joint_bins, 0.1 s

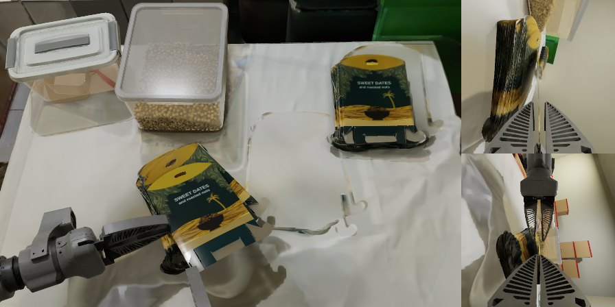R joints -135 -26 -12 -136 -81 -4 -9, 316 -71 121, 90 38 -23, 26 -5 96, 1. L joints 83 36 8 -94 -124 57 1, 407 0 100, 38 -91 -15, 26 -5 96, 21. Camera 208 -178 826, 43 7 -90, 4 -100 -6

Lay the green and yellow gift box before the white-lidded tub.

128 128 128 128 128 128 128 0 127 127 129 128 128 127 129 46
